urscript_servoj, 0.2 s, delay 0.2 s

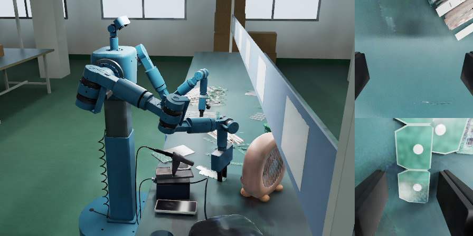R joints -21 72 13 -51 72 78 -119, 583 -285 18, 4 5 -100, 48 88 7, 38. L joints -117 -88 107 -107 -13 134 -24, 453 413 78, -4 1 -100, 0 -100 -1, 72. Camera 522 -1774 862, -10 93 -34, 99 11 0
servoj([-0.3633, 1.2643, 0.2203, -0.8837, 1.2585, 1.3680, -2.0849]) # right
rq_move(120) # right
servoj([-2.0399, -1.5402, 1.8729, -1.8742, -0.2310, 2.3445, -0.4111]) # left
rq_move(0) # left

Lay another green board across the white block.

servoj([-0.3678, 1.2658, 0.2238, -0.8784, 1.2553, 1.3666, -2.0913]) # right
rq_move(121) # right
